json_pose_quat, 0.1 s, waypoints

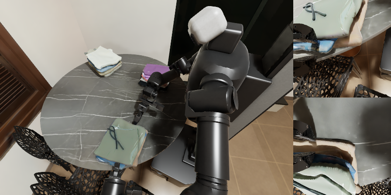R 345 183 37, 14 61 -78, -8 79 61, 25. L 310 484 46, 38 -48 -79, -11 82 -56, 29. Camera 83 561 866, 27 -58 -77, -90 -43 0
{"right": {"position": [0.345, 0.183, 0.037], "rotation": [0.081, -0.017, 0.943, 0.322], "gripper": 0.025}, "left": {"position": [0.310, 0.484, 0.046], "rotation": [0.171, -0.111, 0.939, -0.276], "gripper": 0.029}}

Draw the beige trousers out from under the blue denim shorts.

{"right": {"rotation": [0.081, -0.017, 0.944, 0.319], "gripper": 0.026}, "left": {"position": [0.309, 0.484, 0.047], "rotation": [0.170, -0.111, 0.940, -0.276], "gripper": 0.028}}
